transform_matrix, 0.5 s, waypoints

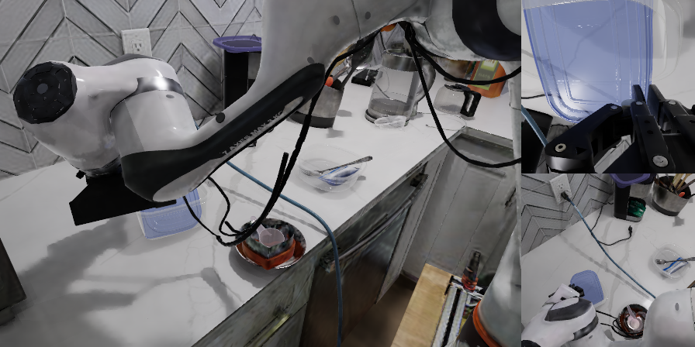R 661 199 87, 42 -50 -76, 63 76 -16, 12. Camera 143 513 470, 48 -70 -53, -80 -60 5
matrix: -0.660 0.625 0.417 0.661 0.407 0.764 -0.502 0.199 -0.632 -0.162 -0.758 0.087; gripper: 0.012

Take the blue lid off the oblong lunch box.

matrix: -0.660 0.621 0.422 0.657 0.406 0.768 -0.495 0.198 -0.632 -0.156 -0.759 0.088; gripper: 0.000
